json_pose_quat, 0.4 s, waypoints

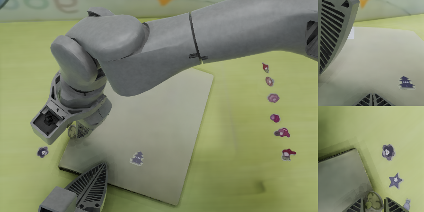R 445 199 56, 17 22 -96, 62 73 28, 23. L 362 147 28, 83 -37 -42, -41 -91 0, 0. Camera 34 55 817, 51 -3 -86, -6 -100 0
{"right": {"position": [0.445, 0.199, 0.056], "rotation": [0.040, 0.339, 0.930, 0.133], "gripper": 0.023}, "left": {"position": [0.362, 0.147, 0.028], "rotation": [0.112, 0.824, -0.175, 0.527], "gripper": 0.000}}

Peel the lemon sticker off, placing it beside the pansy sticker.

{"right": {"position": [0.434, 0.265, 0.048], "rotation": [0.053, 0.335, 0.925, 0.171], "gripper": 0.019}, "left": {"position": [0.363, 0.146, 0.028], "rotation": [0.110, 0.825, -0.176, 0.525]}}
